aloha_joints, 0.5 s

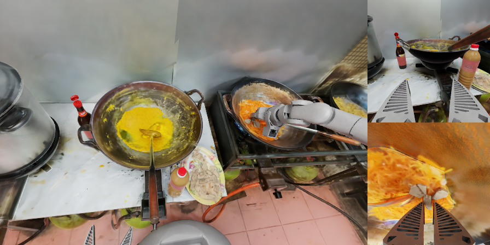R joints 55 -49 -135 -75 -43 20 28, 729 -396 193, 57 -12 -82, 24 97 2, 21. L joints 133 9 -20 -145 -18 -6 -13, 294 274 219, 92 -16 -35, -17 -99 1, 105. Camera 239 154 885, 55 -20 -81, -14 -98 14
[2.319, 0.154, -0.343, -2.537, -0.321, -0.099, -0.221, 0.87, 0.967, -0.853, -2.356, -1.303, -0.751, 0.348, 0.483, 0.18]

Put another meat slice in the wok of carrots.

[2.319, 0.154, -0.343, -2.537, -0.321, -0.099, -0.221, 0.87, 0.943, -0.867, -2.316, -1.309, -0.774, 0.346, 0.498, 0.24]
